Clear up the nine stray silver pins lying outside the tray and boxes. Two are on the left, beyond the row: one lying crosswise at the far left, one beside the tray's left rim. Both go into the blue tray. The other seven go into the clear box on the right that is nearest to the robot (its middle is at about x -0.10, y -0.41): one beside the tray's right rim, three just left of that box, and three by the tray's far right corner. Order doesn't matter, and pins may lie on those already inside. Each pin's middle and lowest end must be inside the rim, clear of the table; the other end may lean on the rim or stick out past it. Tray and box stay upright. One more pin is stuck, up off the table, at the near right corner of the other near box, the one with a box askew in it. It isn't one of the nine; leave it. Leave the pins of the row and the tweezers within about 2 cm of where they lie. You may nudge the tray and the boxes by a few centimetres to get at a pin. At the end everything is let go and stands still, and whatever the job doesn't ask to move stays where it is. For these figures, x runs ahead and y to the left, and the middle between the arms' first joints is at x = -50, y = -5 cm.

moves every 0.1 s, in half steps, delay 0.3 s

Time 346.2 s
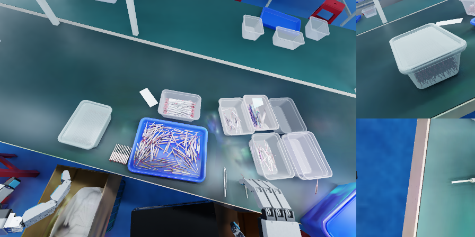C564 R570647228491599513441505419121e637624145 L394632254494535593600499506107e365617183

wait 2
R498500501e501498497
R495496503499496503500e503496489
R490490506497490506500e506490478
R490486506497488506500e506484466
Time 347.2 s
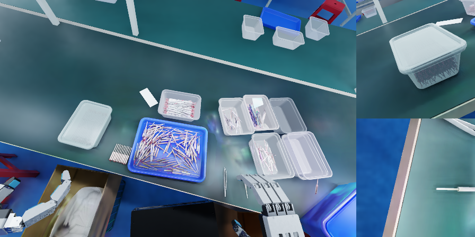C564 R568644229485598511449502414122e642621139 L394632254494535593600499506107e365617183

R514498492493486500500e507470456
R514504489494488497500e504472460
R516506488494488497500e503474466
R514508489495492496500e504478475
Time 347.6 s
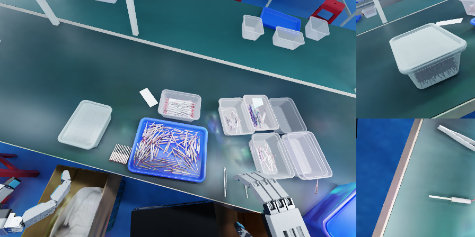C564 R569642228482598505462497408122e643615129 L394632254494535593600499506107e365617183

R510506494498496497500e501488486
R505502497e500494493
hold
hold
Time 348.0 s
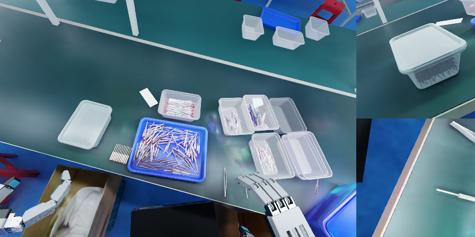C564 R571643226484599501467496406122e644611125 L394632254494535593600499506107e365617183

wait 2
R498530504500500500494
R497560506500500500494
R499548503
R501528495
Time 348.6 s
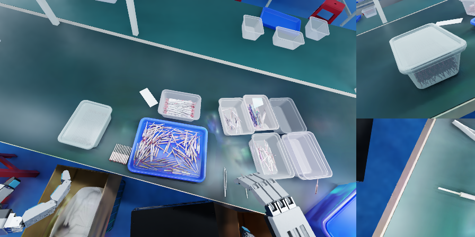C564 R571646227484599501466495406122e645612125 L394632254494535593600499506107e365617183

R500516488
R500512484
R499508482
R501506483
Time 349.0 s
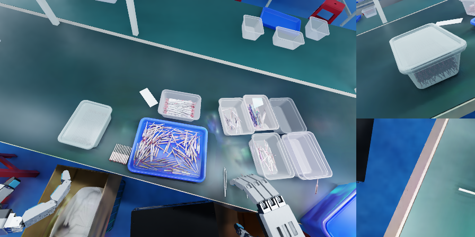C564 R571653226484599501467496406116e647614128 L394632254494535593600499506107e365617183

R500508481
R500510477
R490508467497512495500
R479506461496522489500
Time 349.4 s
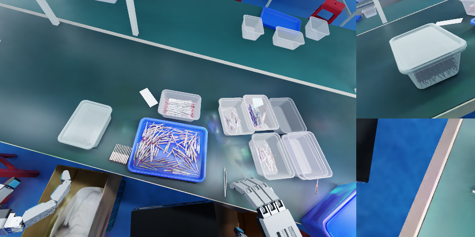C564 R571655222484599501466496406118e647612126 L394632254494535593600499506107e365617183

R471504459497524495500
R473502458499522498500
R473504458504522502500
R474504460507522508500
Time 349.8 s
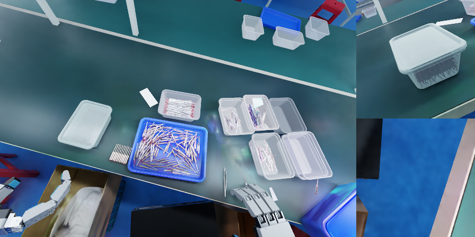C564 R568656214490599502452497412119e637609121 L394632254494535593600499506107e365617183

R482504473506514506500
R490502487504506502500e491512512
R495498496e504514514
R496494498
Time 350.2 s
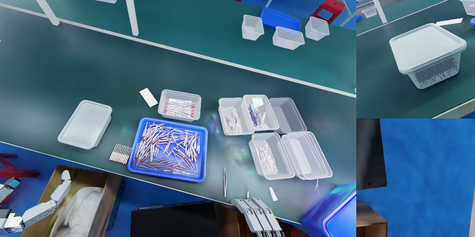C564 R564657207487599508441499419119e628607119 L394632254494535593600499506107e365617183

R499484498
R500474500
R523466523502498496488
R548462546506496494488e547512512
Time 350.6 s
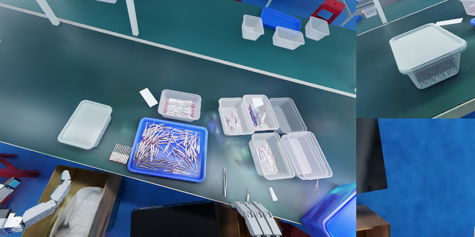C564 R563654207487599508441499419117e630608120 L394632254494535593600499506107e365617183

R561478557508496493490e558522524
R562492561508496493491
R565508563507496491479
R564518562508494490485
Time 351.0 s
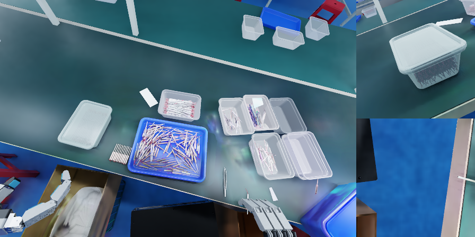C564 R573649216491599512443504418096e637610122 L394632254494535593600499506107e365617183

R537512534506496494500
R511502510
hold
hold
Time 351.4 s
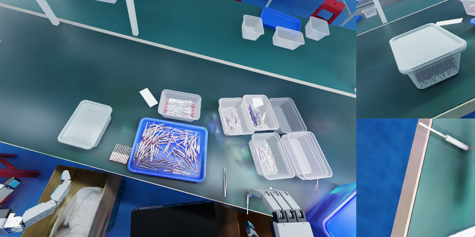C564 R583651226495599516446511416075e645613127 L394632254494535593600499506107e365617183

R500502500
R501504502
R500504504
R500504504500502500500
R499502503
R499502503
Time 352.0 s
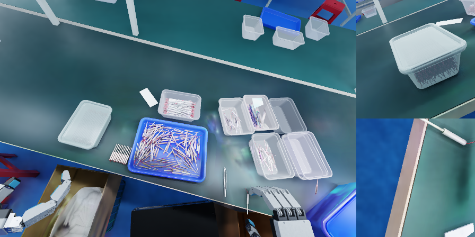C564 R583651226495599516446511416075e645613127 L394632254494535593600499506107e365617183

R501504502
R501504502
R500504504
R500504504500502500500
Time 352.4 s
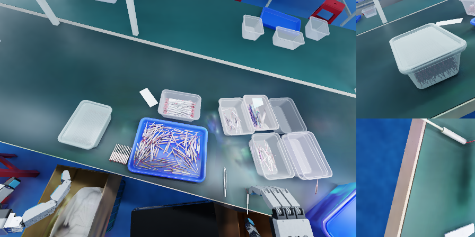C564 R583652227495599516445511417075e645614128 L394632254494535593600499506107e365617183

R499504503
R499504503
R499504503
R499504503500502500500
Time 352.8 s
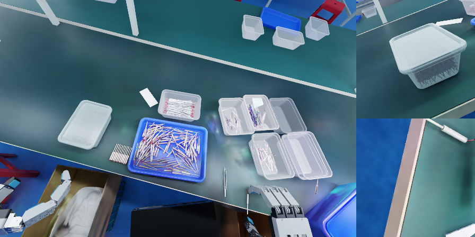C564 R583653228495599516445511417075e644614128 L394632254494535593600499506107e365617183

R502504503
hold
R500502500
R500504500
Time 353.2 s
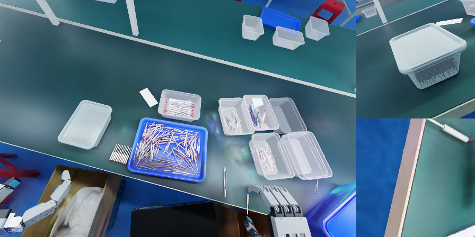C564 R583654228495599516444511418075e644615129 L394632254494535593600499506107e365617183

R500506500
R500506500
R500504500
hold
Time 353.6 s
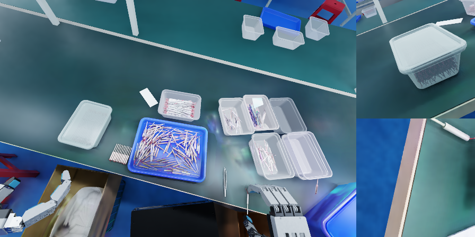C564 R583654228495599516444510418075e644615129 L394632254494535593600499506107e365617183

R500502500
R500504500
R500504500
R500504500
R500506500
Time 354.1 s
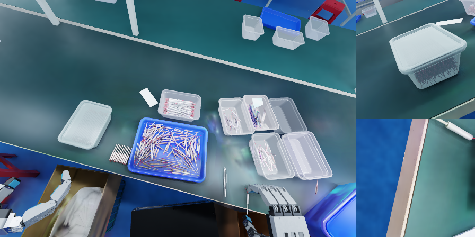C564 R583655228495599516444511418075e644615129 L394632254494535593600499506107e365617183

R500506500
R500504500
R500504500
R500504500
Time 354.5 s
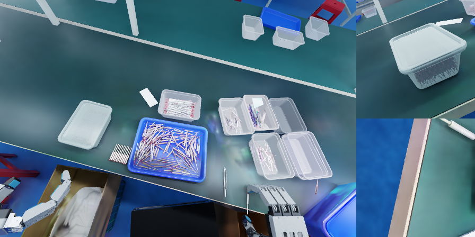C564 R583656228495599516444511418075e644615130 L394632254494535593600499506107e365617183

R500504500
R500504500
R500504500
R500500500
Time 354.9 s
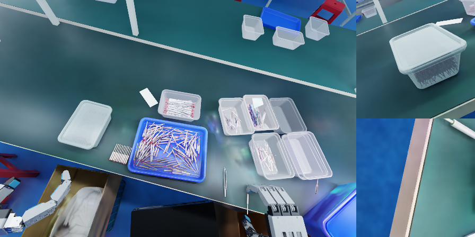C564 R583657228495599516444511418075e644616130 L394632254494535593600499506107e365617183

hold
hold
hold
R500500500500500500478
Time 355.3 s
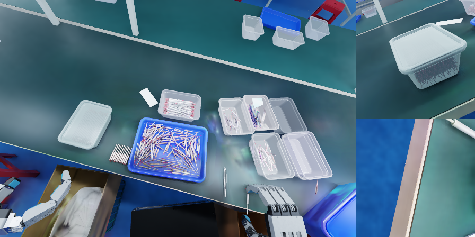C564 R583657228495599516444511418075e644616130 L394632254494535593600499506107e365617183

R500500500500500500478
R500502500500500500491
R500504500500500500494
hold
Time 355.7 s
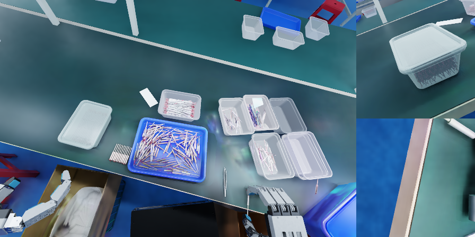C564 R583657228495599516444511418056e644616130 L394632254494535593600499506107e365617183

R500500500500500500505
R500496500
R500490500
R500482500
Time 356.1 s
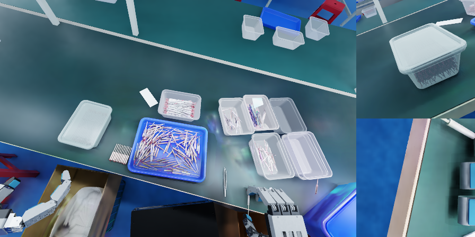C564 R583657229495599516444511418049e644616130 L394632254494535593600499506107e365617183

R500476500
R469454483
R438434467
R457460479
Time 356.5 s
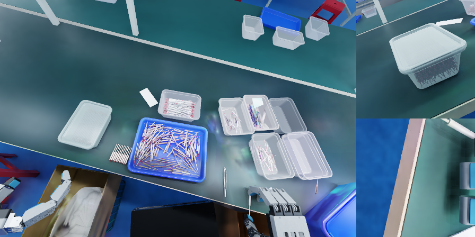C564 R583653229496599516444511418048e642615128 L394632254494535593600499506107e365617183

R488490495
hold
hold
R499498503e498500501
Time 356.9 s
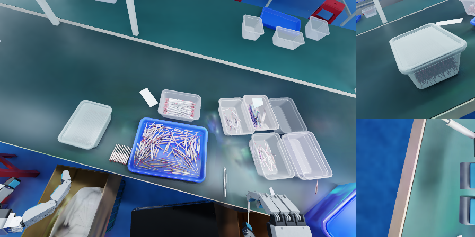C564 R575645225496599516444511418048e637613125 L394632254494535593600499506107e365617183

R495494512502496499500e498504504
R490488527505494497500e497510511
R487480540510492497500e492516518
R483474550511488496500e492518521
R484470559512486493500e490522527
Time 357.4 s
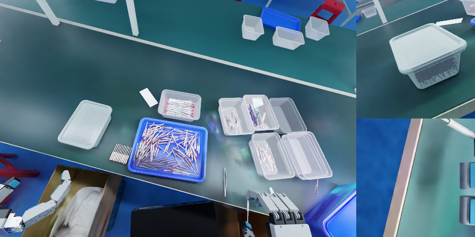C564 R574644227496598518446513417048e637614126 L394632254494535593600499506107e365617183

R483464566513484490500e489524532
R484460567513484487500e487526538
R485456569515484486500e485528541
R488454570517484485500e484528544
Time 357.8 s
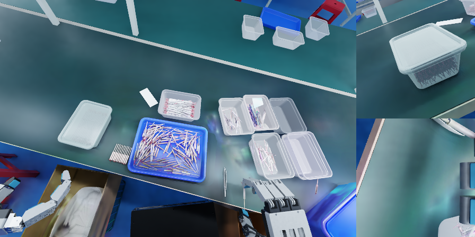C564 R570638239499597526457523413048e635618132 L394632254494535593600499506107e365617183

R495454570517484481500e484526547
R499456568516486479500e483526550
R503456563513488478500e481524551
R508458560510488478500e482520552
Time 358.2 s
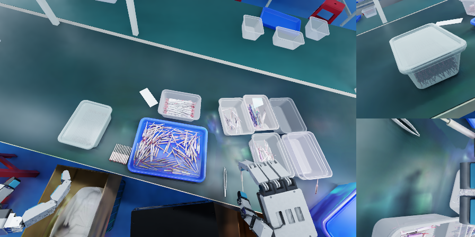C564 R567629254507593537473537411048e632624141 L394632254494535593600499506107e365617183

R514460555510490478500e482518552
R519464552509492476500e481516551
R523468547506494478500e480514549
R524472541505496481500e482510548
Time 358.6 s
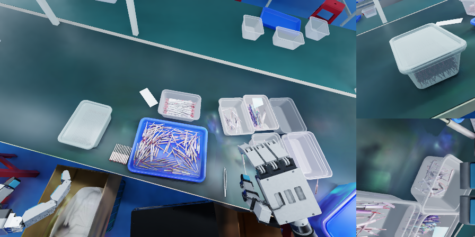C564 R569620268521586546490549413048e628628153 L394632254494535593600499506107e365617183

R529476537504498479500e484508544
R526480529501498483500e485506541
R527482526501498486500e486504536
R524486521500498488500e487504533
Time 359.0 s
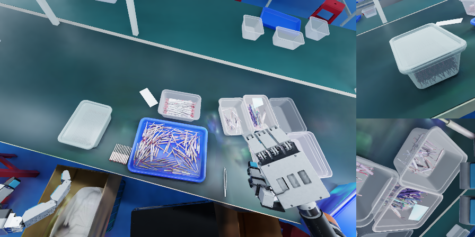C564 R574615276532581549501551414048e624631162 L394632254494535593600499506107e365617183

R519488517499500491500e490502527
R513492511499500494500e492502518
R509494507e494500510
R504498502e499500503
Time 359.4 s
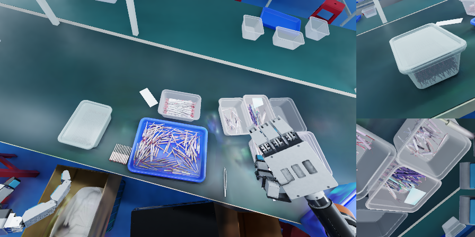C564 R579613280538578549506551414048e622631168 L394632254494535593600499506107e365617183

hold
hold
hold
hold
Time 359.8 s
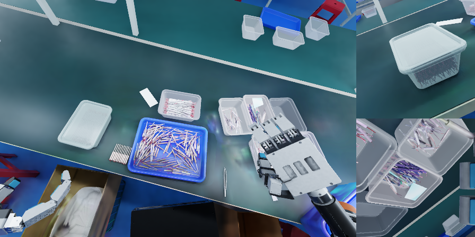C564 R580612280539578549506551414048e621632169 L394632254494535593600499506107e365617183

R518518503494504497500e492500498
R562566507478512490500e486500496
R610618502459522489500e484500496
R631644483448526494500e483500494
R616634464450524497500e483500494
R573588466467518499500e486500496
R529534485488508500500e494500497
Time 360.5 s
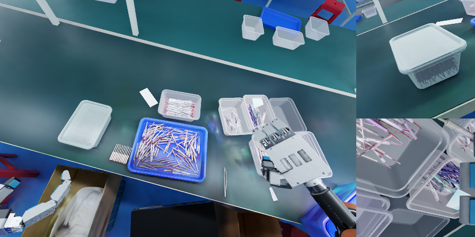C564 R600635279549585520497525403048e619632169 L394632254494535593600499506107e365617183

R505506497
hold
hold
hold
